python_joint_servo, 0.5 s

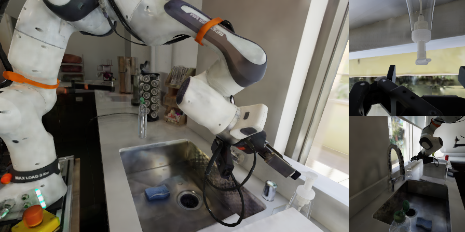R joints -13 22 -18 -105 140 173 -135, 622 -418 206, 74 -41 -54, 49 87 0, 88. Camera 169 -626 455, 44 84 -31, 89 -45 6
arm.servo_j([-0.232, 0.391, -0.320, -1.832, 2.442, 3.024, -2.358])
arm.gripper.move(0.088)

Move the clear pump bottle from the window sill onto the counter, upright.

arm.servo_j([-0.249, 0.377, -0.293, -1.836, 2.410, 3.041, -2.344])
arm.gripper.move(0.089)
